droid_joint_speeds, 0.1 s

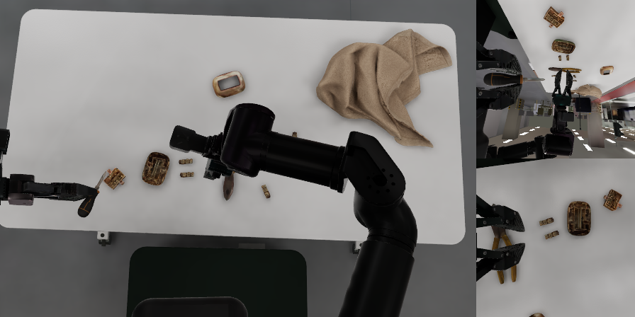R joints -83 -22 100 -93 -74 62 2, 416 6 38, 7 24 -97, 97 -25 0, 24. L joints -83 81 -103 -87 110 65 -47, 318 259 186, 2 -93 -37, 4 -37 93, 18. Camera 180 -61 1291, 20 0 -98, 2 -100 0

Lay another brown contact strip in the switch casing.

[0.23, -0.29, -0.34, 0.05, -0.62, 0.13, -0.76, 0.74, -0.08, 0.10, 0.05, -0.19, 0.08, -0.01, 0.35, 1.00]
